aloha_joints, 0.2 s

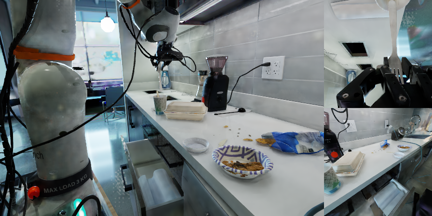R joints 5 6 26 -112 46 144 -74, 575 410 282, 23 67 -71, -95 33 0, 26. Camera -13 -449 290, 55 80 -24, 82 -58 -4
[0.082, 0.109, 0.454, -1.951, 0.811, 2.521, -1.300, 0.31]

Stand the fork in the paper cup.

[0.082, 0.117, 0.456, -1.963, 0.823, 2.536, -1.319, 0.00]
